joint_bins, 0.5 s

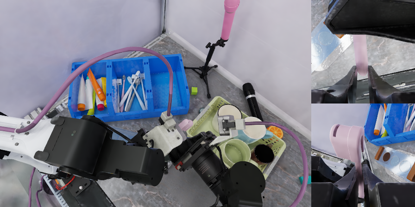R joints 39 92 69 16 -42 46, 271 88 295, 14 99 -9, 61 -16 -78, 6. L joints -55 81 89 -73 -22 -38, 200 93 244, 53 -10 -84, -22 -98 -2, 13. Camera 145 -3 767, 32 33 -89, 73 -69 0

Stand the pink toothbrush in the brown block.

128 128 128 128 128 128 0 127 128 131 125 128 127 70
